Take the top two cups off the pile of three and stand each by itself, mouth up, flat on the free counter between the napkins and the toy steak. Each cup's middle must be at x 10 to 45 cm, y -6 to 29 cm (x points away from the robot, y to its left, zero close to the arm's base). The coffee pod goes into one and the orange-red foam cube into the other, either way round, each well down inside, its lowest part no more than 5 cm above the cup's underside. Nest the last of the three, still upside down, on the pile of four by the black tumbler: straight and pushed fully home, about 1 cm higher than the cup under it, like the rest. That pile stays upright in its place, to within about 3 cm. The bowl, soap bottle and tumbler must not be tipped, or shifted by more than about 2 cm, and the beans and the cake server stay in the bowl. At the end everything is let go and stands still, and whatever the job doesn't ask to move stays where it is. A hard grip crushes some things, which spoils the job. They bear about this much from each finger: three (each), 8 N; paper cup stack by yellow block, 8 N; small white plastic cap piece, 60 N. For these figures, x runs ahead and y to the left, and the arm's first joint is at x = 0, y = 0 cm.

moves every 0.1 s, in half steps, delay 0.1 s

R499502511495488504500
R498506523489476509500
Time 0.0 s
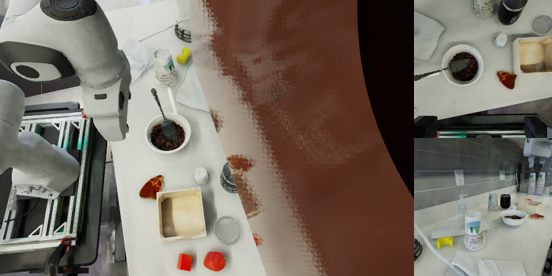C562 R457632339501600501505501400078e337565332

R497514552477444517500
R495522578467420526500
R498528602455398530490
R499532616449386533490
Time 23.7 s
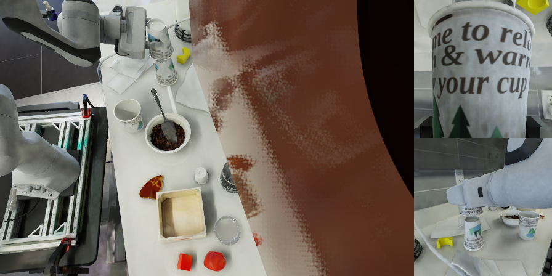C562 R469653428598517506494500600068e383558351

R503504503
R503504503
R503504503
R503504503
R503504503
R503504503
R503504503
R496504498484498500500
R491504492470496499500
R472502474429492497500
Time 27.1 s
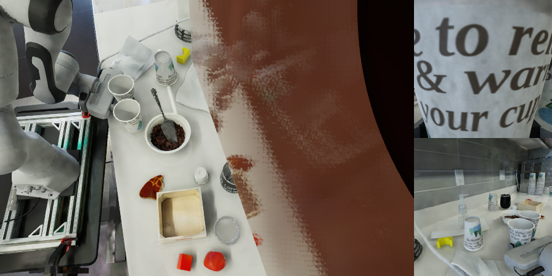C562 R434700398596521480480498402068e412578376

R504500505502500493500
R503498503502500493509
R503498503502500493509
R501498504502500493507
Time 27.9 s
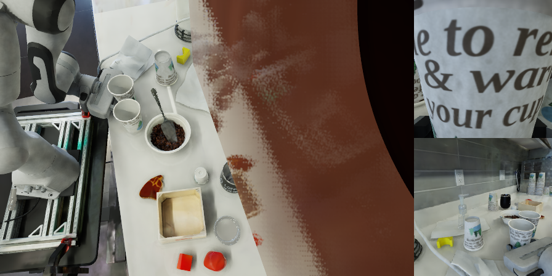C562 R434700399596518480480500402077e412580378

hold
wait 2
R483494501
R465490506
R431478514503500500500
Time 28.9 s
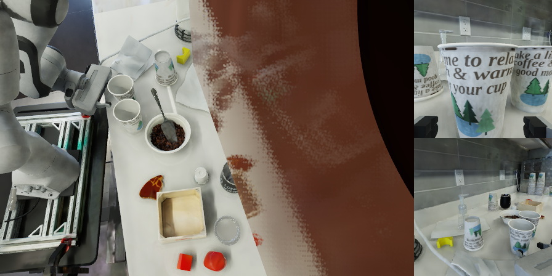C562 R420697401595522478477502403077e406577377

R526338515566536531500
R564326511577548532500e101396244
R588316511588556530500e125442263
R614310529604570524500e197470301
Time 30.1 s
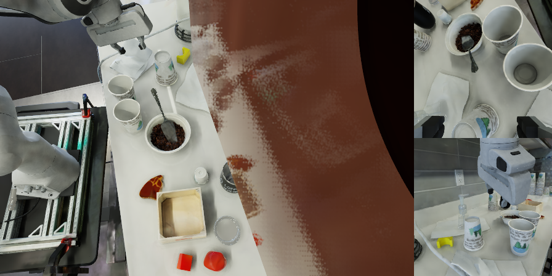C562 R449658415529593479407533518065e369557342

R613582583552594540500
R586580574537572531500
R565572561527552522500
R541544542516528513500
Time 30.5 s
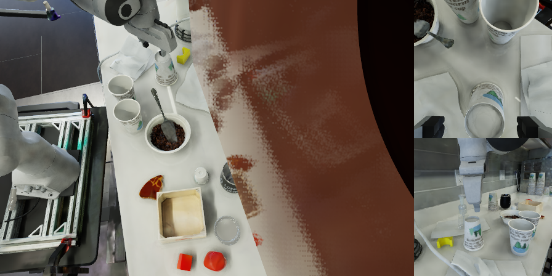C562 R463668424503600495422506563065e390559349

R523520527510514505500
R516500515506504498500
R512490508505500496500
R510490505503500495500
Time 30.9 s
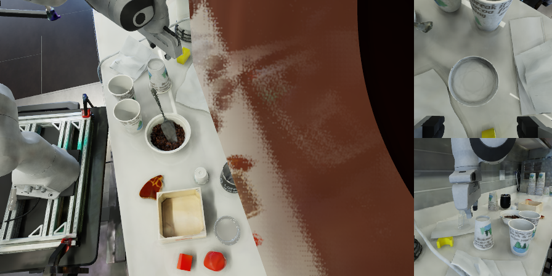C562 R465673428497600499429499570065e398561352

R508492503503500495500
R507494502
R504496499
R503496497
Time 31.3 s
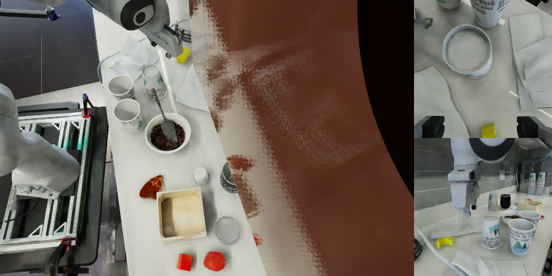C562 R466672429498600500429499570065e398561352

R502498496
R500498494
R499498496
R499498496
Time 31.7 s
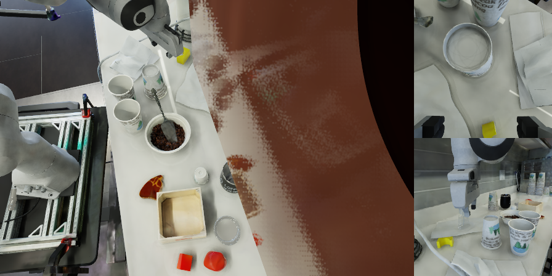C562 R467672429499600501429499570065e398561352

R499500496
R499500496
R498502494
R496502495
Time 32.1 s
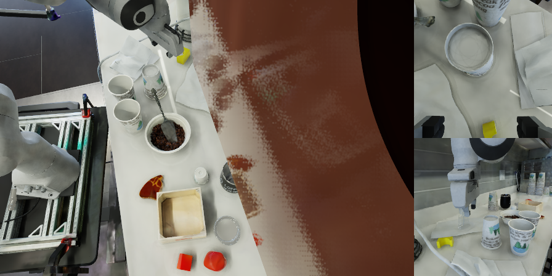C562 R467672429500600501429499570065e398561352

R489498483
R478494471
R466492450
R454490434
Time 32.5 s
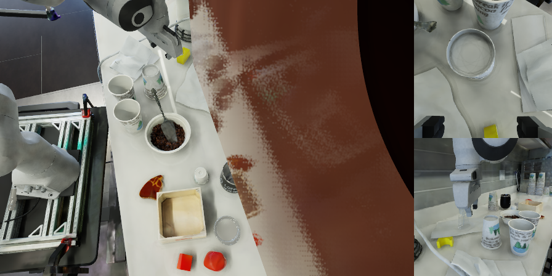C562 R466672427500600499429500570065e396561351

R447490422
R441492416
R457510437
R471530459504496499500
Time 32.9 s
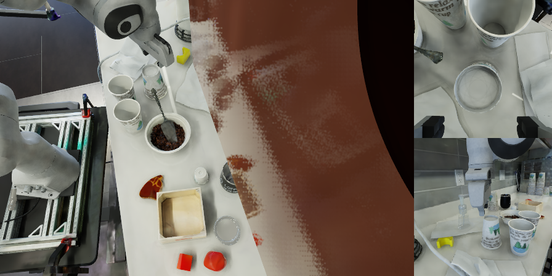C562 R459672417500600499430501571065e388558348

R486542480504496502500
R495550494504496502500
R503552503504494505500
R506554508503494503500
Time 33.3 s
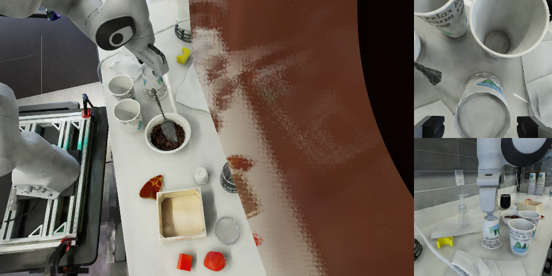C562 R456676412501600499430502571065e384557346

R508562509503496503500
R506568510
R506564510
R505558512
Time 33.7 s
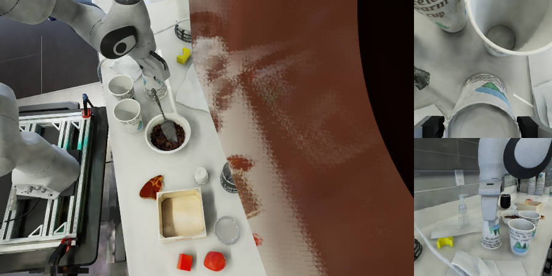C562 R456683412501600499428502570065e390559348

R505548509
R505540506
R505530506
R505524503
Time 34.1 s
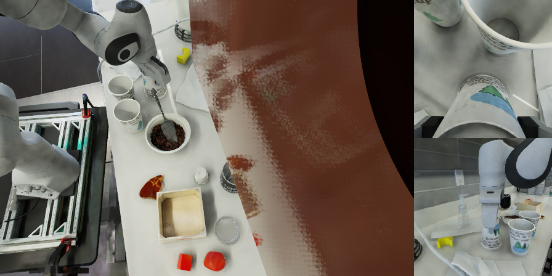C562 R455688412501600500428501569066e395560350

R505522503
R505522503
R505522503
R505522503
R505522503
R505522503
R505522503
R505522503
R505520503
R505520503
R505520503
R505502503501508504500
R505484503501516504500
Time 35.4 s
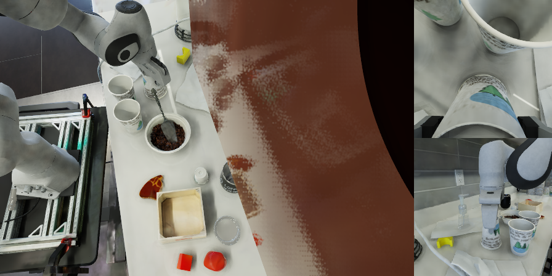C562 R455689412502600500428501570066e395560350

R505434503501536504500
R504382505501552504500
R510330497500574503500
R512298490500590500500
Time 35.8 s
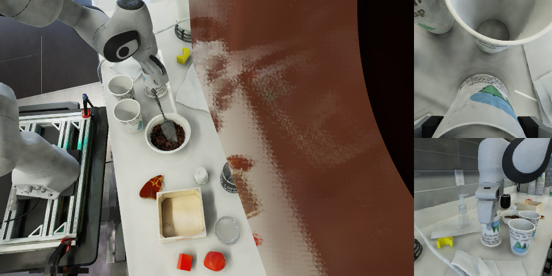C562 R457683412500600500442500581066e390559348

R527310464500610500500
R542338441501624502500
R562386413503636503500
R578424397504644505500
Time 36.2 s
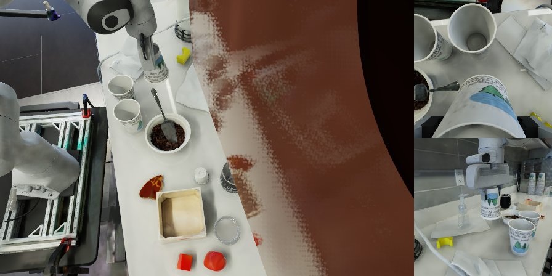C562 R462658407503600499493501600066e374556343

R588452391505646506500
R591464391505646506500
R595470393505646506500
R598472396505646506500
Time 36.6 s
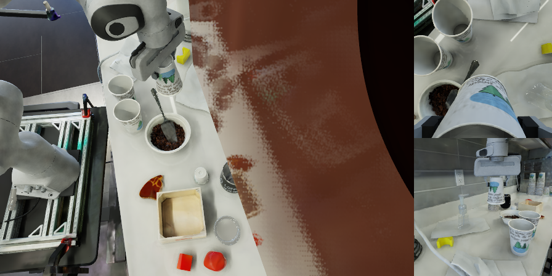C562 R476651388504600499563499578066e373556342

R602476395505644506500
R606480394504642507500
R612484391504640507500
R617488390504640507500
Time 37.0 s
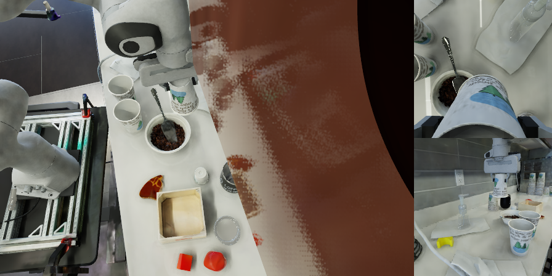C562 R490648369504600499599497514066e379556341

R619492390505640506500
R621494389505640506500
R618496392505632506500
R616498396505626506500
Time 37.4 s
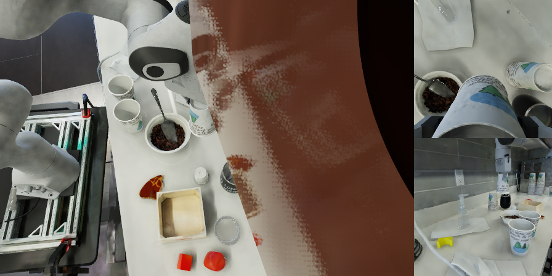C562 R505647350503600498583496445066e390557337

R596498421505600506500
R575498446504574507500
R549496477504544507500
R530492498502522506500
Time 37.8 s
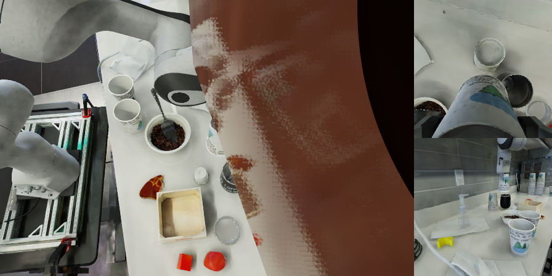C562 R517648335502600499546498411066e401560333

R518490509502508506500
R511488509502504506500
R509488511
R508490509
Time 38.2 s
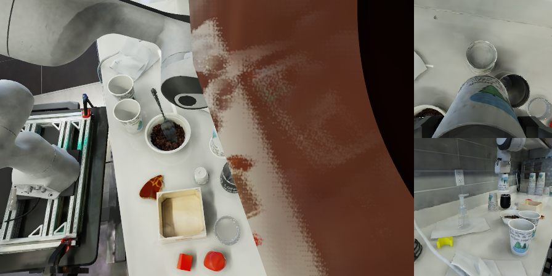C562 R519648335501600499540499408066e403561332

R509492511
R508496509
R505500506
hold
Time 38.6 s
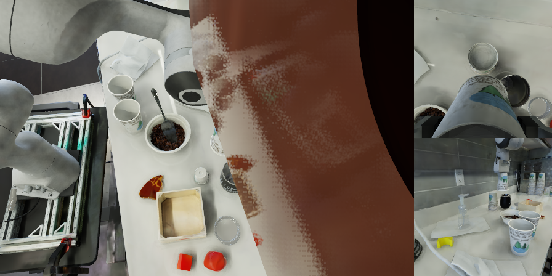C562 R520647336500600500540500408066e404561332

hold
hold
hold
hold
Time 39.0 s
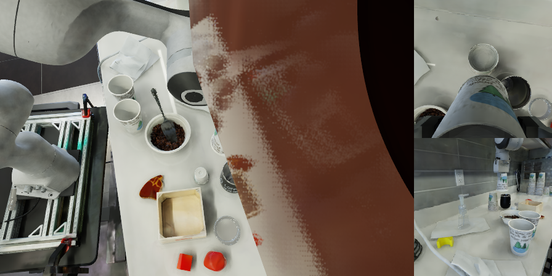C562 R520648336499600500540500408066e405562332

hold
hold
hold
hold
hold
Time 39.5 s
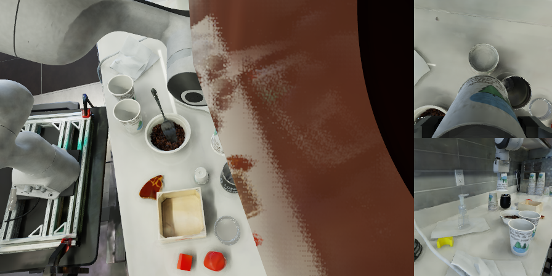C562 R520648336499600500540500408066e406562332

hold
R513500502
R526500506
R561502519
R591506530
R605518534
R609528533
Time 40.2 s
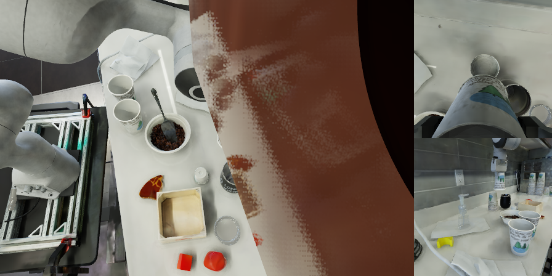C562 R526646339501600501540501409066e409564332

R582558519
R553582507
R531598497
R520604493
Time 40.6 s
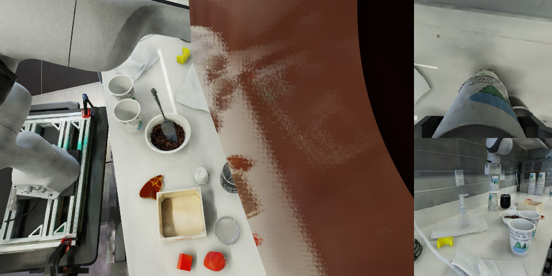C562 R535653343499600502541502409066e420569331

R519602494495500497500
R513602497495500494500
R509596498495500494500
R506590498496500495500
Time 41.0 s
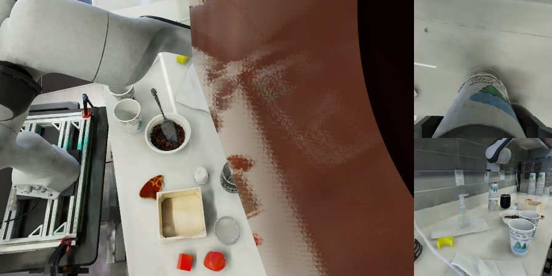C562 R537667343498600502541502409066e426574331

R503572497496500495500
R505556496496500495500
R505544496496500495500
R503536497496502495500
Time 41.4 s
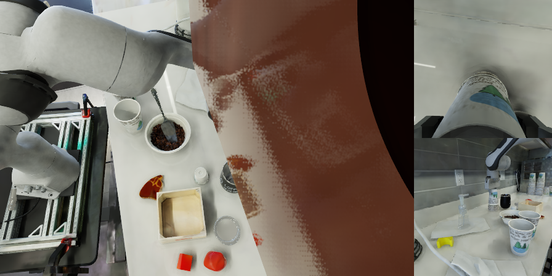C562 R537676343498600502541503409066e429576330

R500528497496502495500
R500522497496500495500
R500516497496500495500
R500514497496500495500
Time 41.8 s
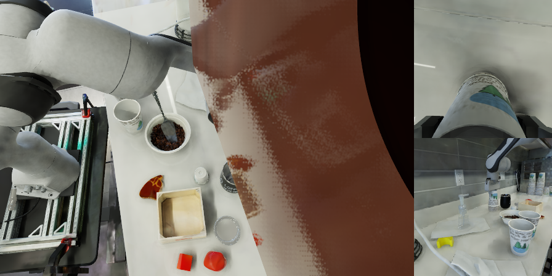C562 R537679343498600502540503409066e430577330

R500514497496500495512
R500514497496500495512
R500512497496500495508
R500508500
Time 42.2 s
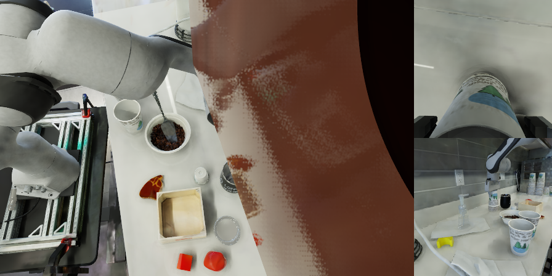C562 R537680342499600501541501409078e430577330

hold
hold
hold
hold
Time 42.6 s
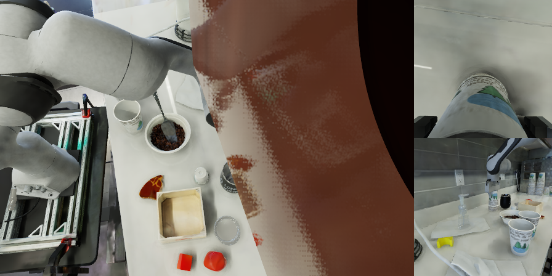C562 R537681342500600500541500409078e430577330

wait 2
R500484500
R500468500
R500430500
R500396500
R484388493
R466394487
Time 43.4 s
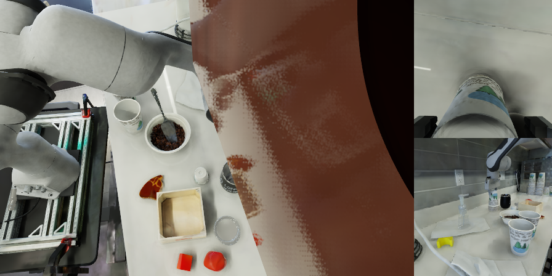C562 R538674342502600499540498409078e427575331

R427428470502496506500
R393460452504492507500
R355492432504488507500
R329510417505486506500
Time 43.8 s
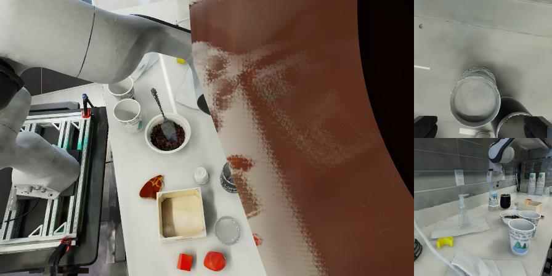C562 R532663338501600498541497409078e419569331

R328524418504486502500
R333532424504486499500
R364528445504488499478
R395520463504490499478
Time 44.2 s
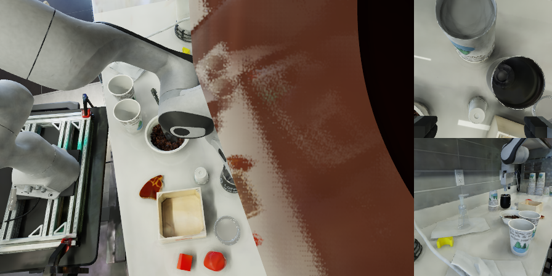C562 R511668326499600498545498411071e406562330

R433506483504492499491
R462498496505494496511
R479494500505496496500
R487492500506496498500
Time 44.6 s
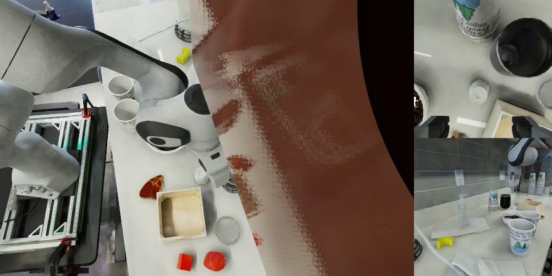C562 R502671323499600497547498411056e400560331

R490494501504496499500
R490494501504496499500
R492494499
R493494498
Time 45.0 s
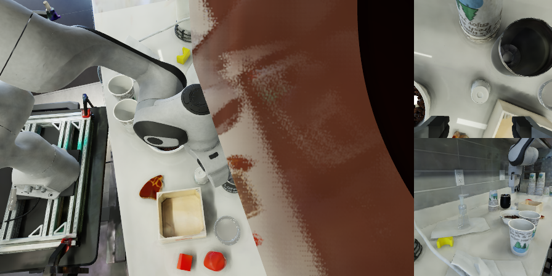C562 R502670323500600498547499412056e399559331

R496496498
hold
hold
hold
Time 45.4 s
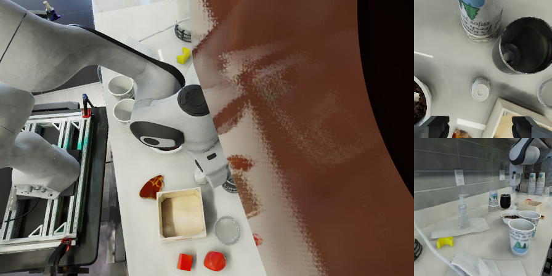C562 R500669322500600499548499412056e397559331

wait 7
R502522499
R502540499
R501592502
R500636503
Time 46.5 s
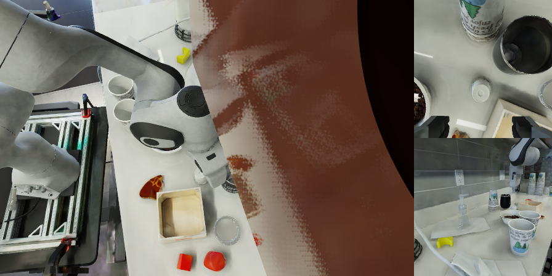C562 R500671323501600500548499412056e399560331

R501654502
R503654500
R506618498
R509582495
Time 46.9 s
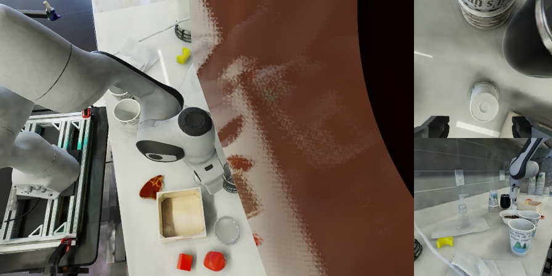C562 R499691324500600501549501413056e409564328

R510544494
R512518495
R513506497496502501495
R513502497496502501495
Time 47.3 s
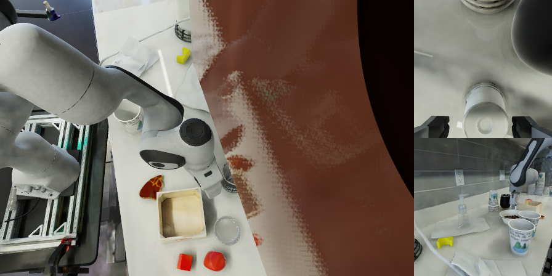C562 R499699324500600501549501413056e415567326

R513502497496502501495
R512502495496502501495
R510504497496502501495
R507506499498500501495
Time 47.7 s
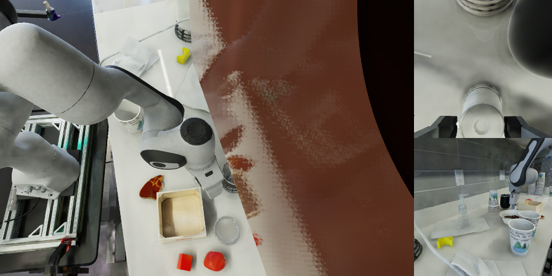C562 R500698323501600500548500412042e415567327

R504506502500500503495
R501504502500500503495
R498504501500500503495
R497504500500500503495
